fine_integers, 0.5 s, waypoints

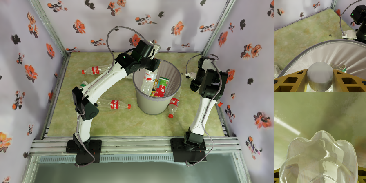R 386 -443 24, -15 -10 -98, 64 -77 -2, 55. L 375 -103 318, 57 -54 -62, -61 -78 12, 29. Camera -180 -1 942, 51 -1 -86, -2 -100 0
38621,-44322,2399,28973,10561,-2713,5529,37483,-10289,31837,24056,-7509,11023,2941

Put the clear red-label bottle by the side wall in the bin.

38621,-44322,2379,28972,10561,-2710,4907,37934,-10970,27904,24757,-8318,10519,2587
